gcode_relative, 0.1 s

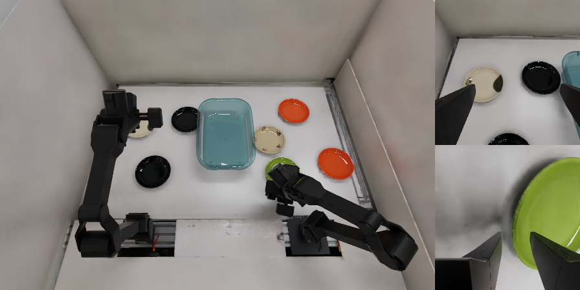R 166 -230 37, 37 -7 -92, 91 -18 38, 27. L 353 304 294, 78 0 -63, 0 -100 0, 86. Camera -143 38 948, 49 0 -87, -1 -100 0

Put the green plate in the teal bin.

T1 G91 G1 X1.4 Y-0.4 Z-3.9 A0.1 B0.0 C-0.2 S18.4
